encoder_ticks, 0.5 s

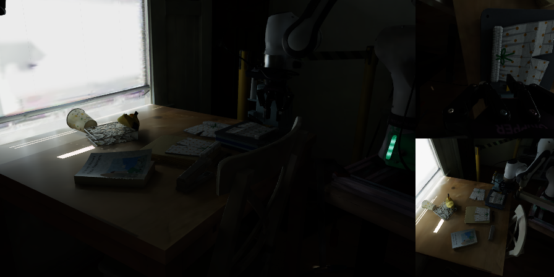R joints 99 -1 -75 -153 -4 154 106, 383 170 110, 1 0 -100, 98 20 1, 38. Camera -438 1104 449, 75 -58 -33, -62 -79 0
3172,2032,1189,304,2001,3795,3255,38

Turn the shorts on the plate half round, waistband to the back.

3187,2040,1180,316,2017,3778,3256,38
